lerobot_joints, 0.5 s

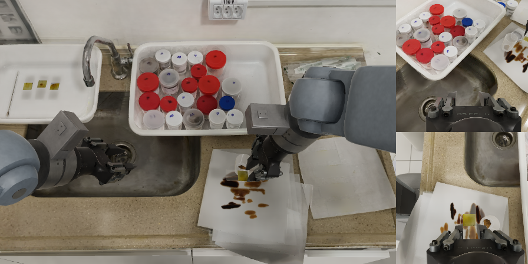R joints -95 -70 49 113 86 -11 -36, 373 -107 97, -5 25 -97, 100 3 -5, 25. L joints 78 43 -38 -131 -109 20 5, 395 149 138, 36 -40 -84, -76 -65 -2, 42. Camera 121 6 836, 43 -1 -90, -1 -100 0
{"right_j1.pos": -94.9, "right_j2.pos": -70.3, "right_j3.pos": 48.9, "right_j4.pos": 113.5, "right_j5.pos": 85.9, "right_j6.pos": -10.7, "right_j7.pos": -36.0, "right_grip.pos": 24, "left_j1.pos": 78.0, "left_j2.pos": 43.2, "left_j3.pos": -37.6, "left_j4.pos": -130.8, "left_j5.pos": -108.7, "left_j6.pos": 20.5, "left_j7.pos": 4.8, "left_grip.pos": 41}

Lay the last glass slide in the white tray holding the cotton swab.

{"right_j1.pos": -99.9, "right_j2.pos": -72.5, "right_j3.pos": 56.3, "right_j4.pos": 110.1, "right_j5.pos": 81.4, "right_j6.pos": -4.7, "right_j7.pos": -37.7, "right_grip.pos": 14, "left_j1.pos": 85.4, "left_j2.pos": 50.7, "left_j3.pos": -48.5, "left_j4.pos": -130.4, "left_j5.pos": -109.5, "left_j6.pos": 20.1, "left_j7.pos": 7.2, "left_grip.pos": 41}
